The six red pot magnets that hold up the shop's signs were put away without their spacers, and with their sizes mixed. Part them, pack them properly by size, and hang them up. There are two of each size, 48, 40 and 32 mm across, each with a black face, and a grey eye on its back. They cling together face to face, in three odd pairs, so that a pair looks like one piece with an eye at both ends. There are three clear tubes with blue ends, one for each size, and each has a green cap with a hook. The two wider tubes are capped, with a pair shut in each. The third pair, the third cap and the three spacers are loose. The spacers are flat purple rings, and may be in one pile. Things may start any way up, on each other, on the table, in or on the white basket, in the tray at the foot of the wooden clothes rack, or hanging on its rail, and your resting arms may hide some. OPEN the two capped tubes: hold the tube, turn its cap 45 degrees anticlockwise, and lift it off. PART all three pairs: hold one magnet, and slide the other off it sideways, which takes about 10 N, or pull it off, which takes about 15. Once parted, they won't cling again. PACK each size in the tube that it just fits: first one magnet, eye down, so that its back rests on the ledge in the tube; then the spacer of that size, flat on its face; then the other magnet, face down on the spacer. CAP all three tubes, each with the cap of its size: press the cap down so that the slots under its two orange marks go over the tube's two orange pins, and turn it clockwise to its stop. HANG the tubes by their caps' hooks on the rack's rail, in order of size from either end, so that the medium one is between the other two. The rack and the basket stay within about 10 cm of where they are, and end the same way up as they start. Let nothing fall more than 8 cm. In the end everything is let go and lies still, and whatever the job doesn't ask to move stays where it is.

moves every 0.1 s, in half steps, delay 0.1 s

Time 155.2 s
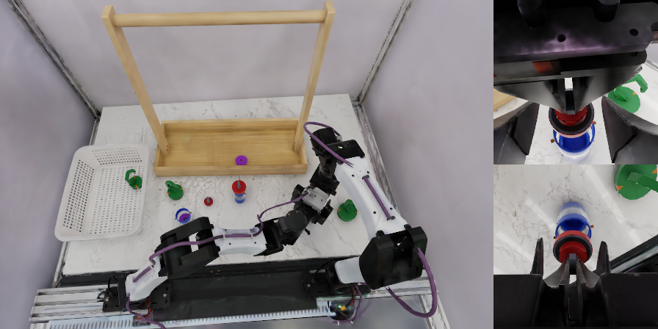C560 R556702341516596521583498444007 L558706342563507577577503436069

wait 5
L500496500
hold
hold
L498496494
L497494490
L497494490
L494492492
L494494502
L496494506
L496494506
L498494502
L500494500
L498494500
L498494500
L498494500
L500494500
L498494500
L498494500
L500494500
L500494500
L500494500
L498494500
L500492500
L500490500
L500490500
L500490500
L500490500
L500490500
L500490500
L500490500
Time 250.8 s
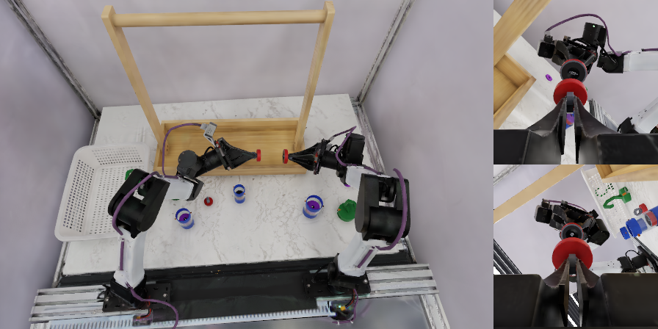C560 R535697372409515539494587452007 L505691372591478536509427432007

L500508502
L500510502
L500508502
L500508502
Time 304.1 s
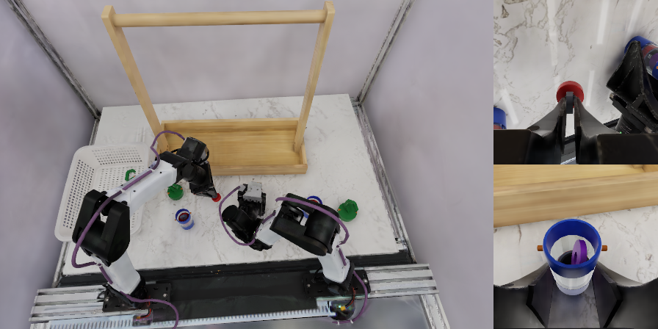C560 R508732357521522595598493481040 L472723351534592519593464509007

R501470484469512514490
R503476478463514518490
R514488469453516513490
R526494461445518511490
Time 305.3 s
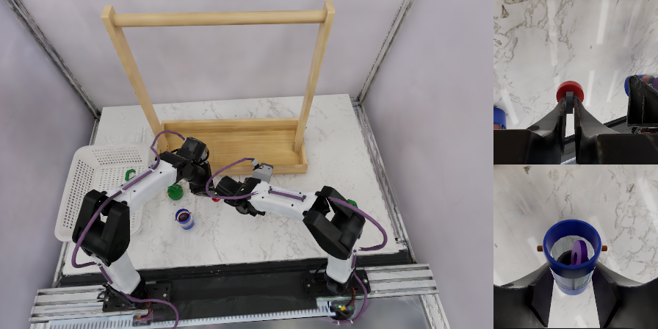C560 R508729343524584549592496461040 L472723351534592519593464509007

R483490441450528531490
R479490441450528531490
R477490443450528531490
R477490445450526533490
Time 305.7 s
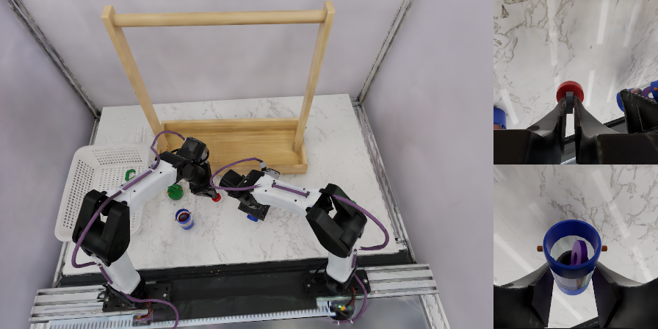C560 R506730335516595525587498451040 L472723351534592519593464509007

R477492449452524531490
R479492453454522531490
R484494457456518529490
R490496459458514528490
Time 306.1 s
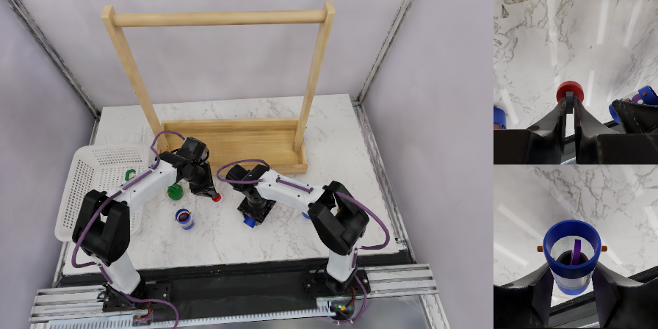C560 R503730330503600505582500442040 L472723351534592519593464509007

R498500464460512526490
R498502466462510526490
R498500472464506526490
R495498476466504526490
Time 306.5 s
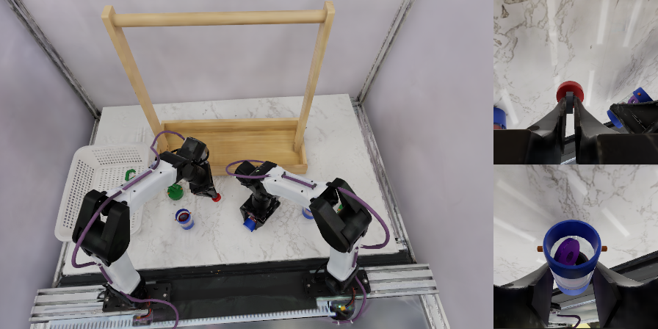C560 R503731326492599489577499437040 L472723351534592519593464509007

R497498478469502524490
R499500480469500524490
R501500480469498522490
R503498482469498522490
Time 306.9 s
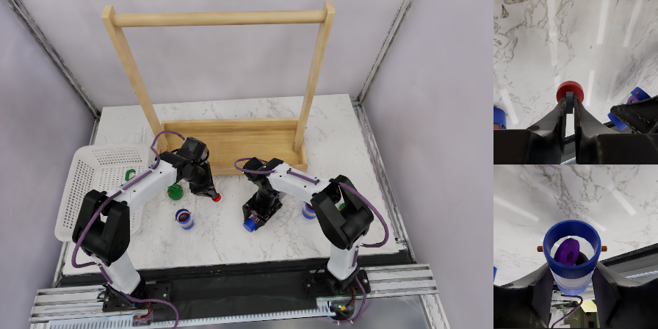C560 R503730326482596479576500435040 L472723351534592519593464509007

R501496484469498522490
R501494484469498522490
R501492486471498520490
R499490490475498519490
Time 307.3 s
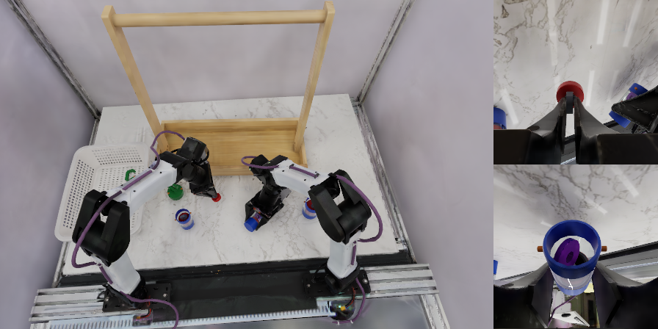C560 R504731326474592470576500435040 L472723351534592519593464509007

R499488490479498515490
R498486492481500513490
R496484492485500509490
R494482494487500509490
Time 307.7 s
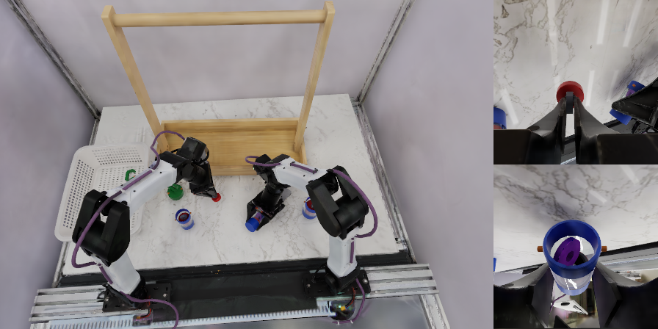C560 R505732326471590466576500435040 L472723351534592519593464509007

R494482492488500507490
R494482492488500507490
R494484494488500505490
R496486496490502505490
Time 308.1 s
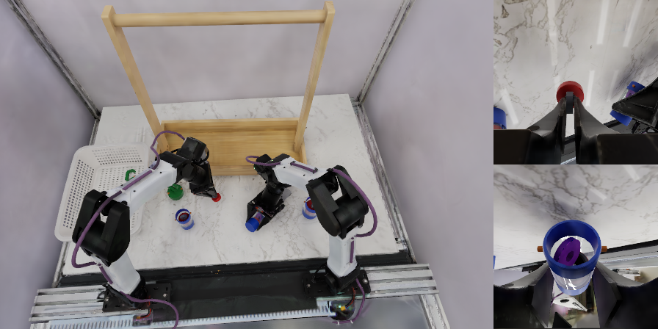C560 R504731326470588464576500435040 L472723351534592519593464509007

R496490498494502504490
R498494498
R500496498
hold
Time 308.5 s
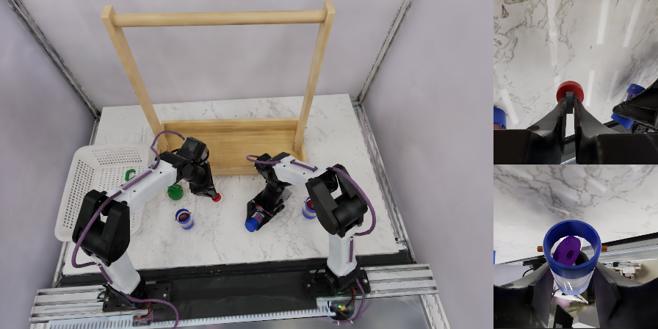C560 R504730325468586461576499435040 L472723351534592519593464509007

hold
hold
hold
hold
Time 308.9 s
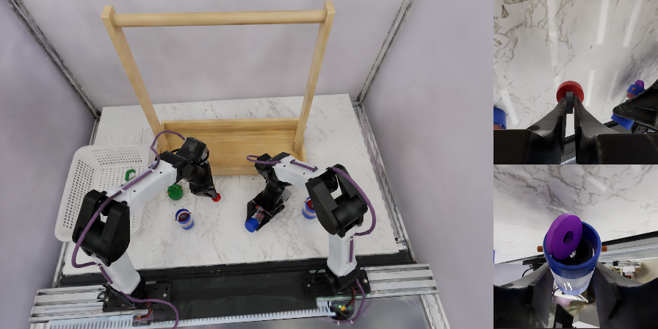C560 R504730325468586461576499435040 L472723351534592519593464509007

hold
hold
hold
hold
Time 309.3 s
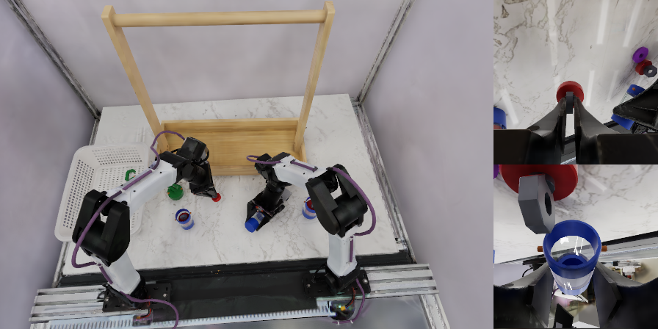C560 R504730325468586461576499435040 L472723351534592519593464509007

hold
hold
R502498502506500494490
R504498502511500487490
R508490506521500477490
